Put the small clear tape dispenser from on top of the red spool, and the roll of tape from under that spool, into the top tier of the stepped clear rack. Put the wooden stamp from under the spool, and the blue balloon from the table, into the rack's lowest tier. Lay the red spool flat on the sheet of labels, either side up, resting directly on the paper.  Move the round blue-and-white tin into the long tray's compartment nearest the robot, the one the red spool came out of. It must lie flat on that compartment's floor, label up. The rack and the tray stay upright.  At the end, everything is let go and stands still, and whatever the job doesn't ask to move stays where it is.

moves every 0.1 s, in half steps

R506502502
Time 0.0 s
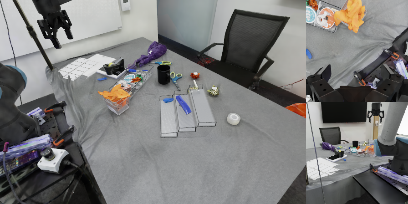C542 R410561408504600499485499401085

R523508508498504502500
R549520520494510504500
R578536534489516507500
R606556551485522509500
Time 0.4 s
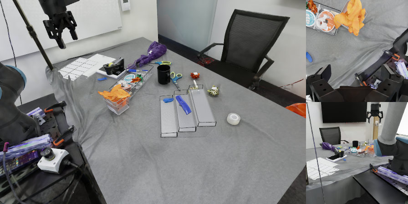C542 R415563410502600497482497402085

R629580568481526509500
R646608588477530508500
R652636606473532508500
R649662620471534506500
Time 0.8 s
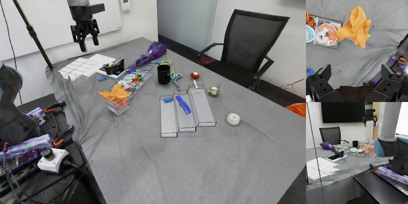C542 R429572417498599489472489405085

R611634597478526504500
R600650602478524500500
R588660605476524498500
R580674611476524498500
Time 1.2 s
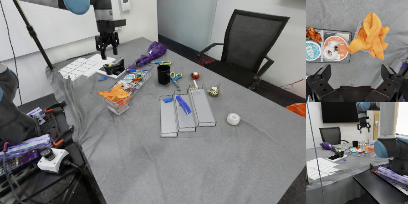C542 R445592432495598479460479411085

R568676608476522496500
R551662594480518496500
R535628571484514497500
R520586546490508497500
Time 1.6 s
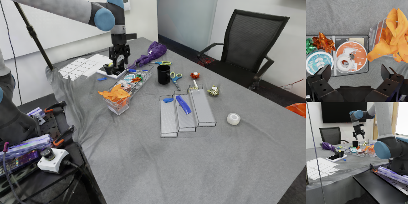C542 R452611443495596471452472417085

R510552527494506500500
R503528514
R499516508
R500510504
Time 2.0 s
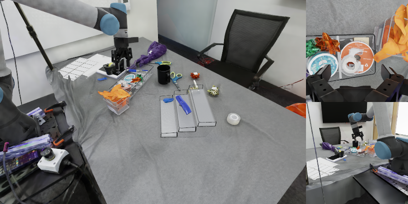C542 R453615446494595470451471418085

R498506502
R498504500
hold
hold
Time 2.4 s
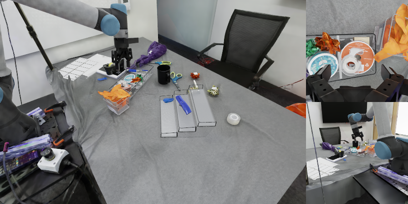C542 R453616446494595469451470418085

hold
hold
R500510494498500500463
R503520490498500500463
R505530486498500498463
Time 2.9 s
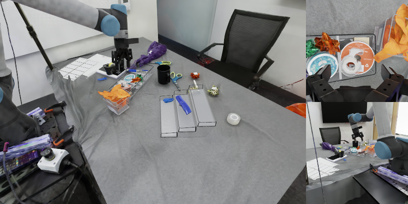C542 R453617445494595469451470418081

R505538482
R508542479498500498472
R508544477498500500487
R508534481
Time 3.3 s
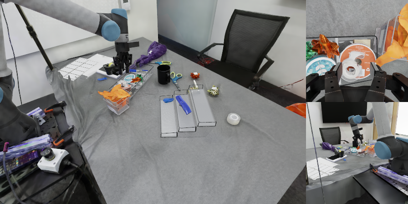C542 R454621444495595468451470418048

R505532482
R505530482498500500500
R505530482
R505530482
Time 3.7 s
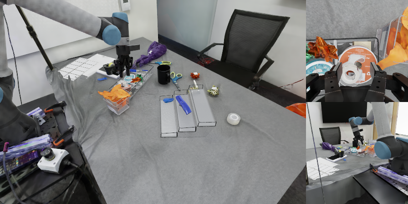C542 R455625442495594467451469419048

R503528484
R503526484
R503524486
R501522486
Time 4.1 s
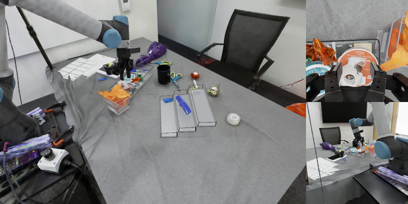C542 R455628441495594467451469419048

R501522488
R501520488
R501518490
R501516490
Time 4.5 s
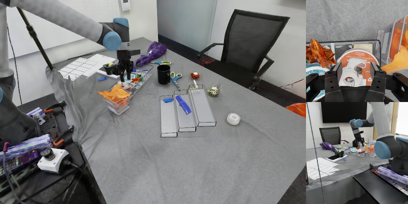C542 R455630440495594467451469419048

R501516490
R501514490
R501512492
R501510492
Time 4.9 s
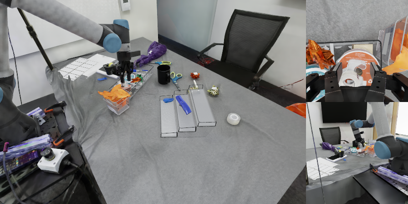C542 R455631440495594467451469419048

R501510492
R501510492
R501510492
R501510492
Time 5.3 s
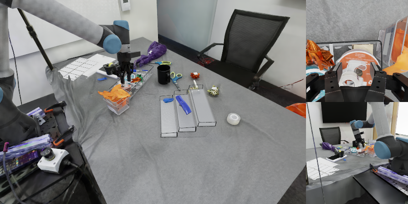C542 R455632439495594467451469419048

R501510492
R501510492
R501510492
R501510492
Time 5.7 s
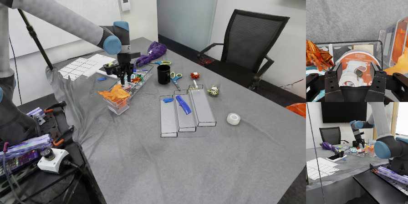C542 R455633439495594467451469419048

R501510492
R501510492
R500508494
R500506494
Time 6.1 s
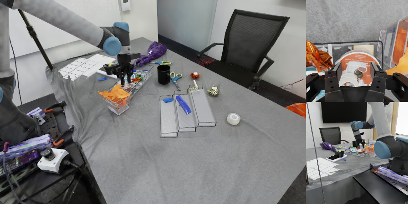C542 R455634439495594467451469419048

R500504494
R500502494
R502502494
R502500496
hold
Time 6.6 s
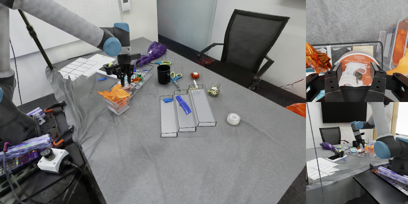C542 R455634438495594467451469419048

hold
hold
hold
hold
R500500502498500500460
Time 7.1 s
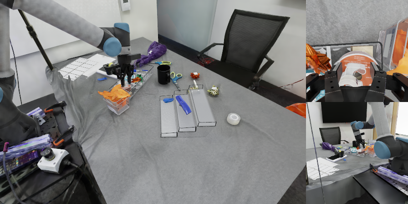C542 R455635438495594467451469419048

R500500502498500500460
R500500502498500500460
hold
R500498502500500500460
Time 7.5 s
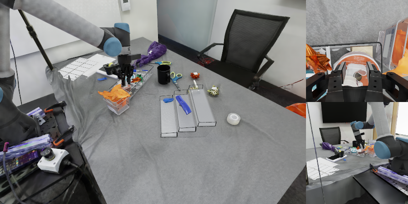C542 R455635438495594466450468419035

R500500502500500500466
R500500502500500500466
R500500502500500500466
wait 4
R500488504
R501478508
R501458512
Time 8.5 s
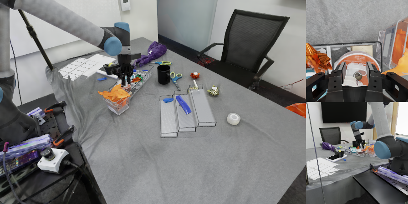C542 R455634438495594466451468419035

R503438514
R503414512
R501394510
R502410506
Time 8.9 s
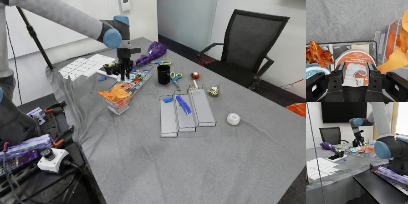C542 R455625440495594466451468419035

R500434504
R500458502
R500476500
R500486500
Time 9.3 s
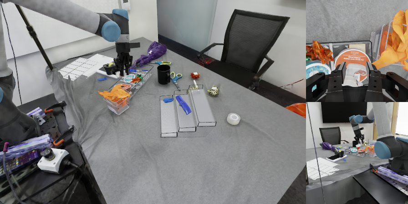C542 R455620440495594466451468419035

R500490500
R502492500
R502494500
hold
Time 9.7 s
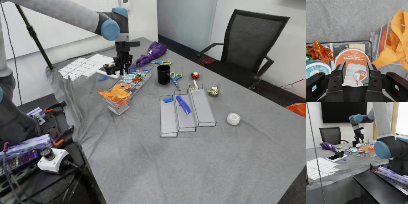C542 R455619440495594466451468419035

hold
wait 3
R510502499502502500490
R540498497504508498490
R585492493508516497490
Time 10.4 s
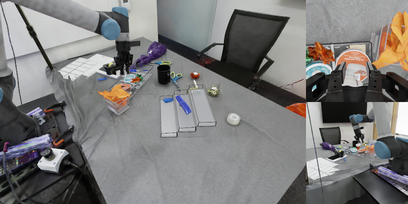C542 R457618440495594467450469419035

R638488485512526495490
R691484469517536493490
R737480449521546492490
R694484453517538493490
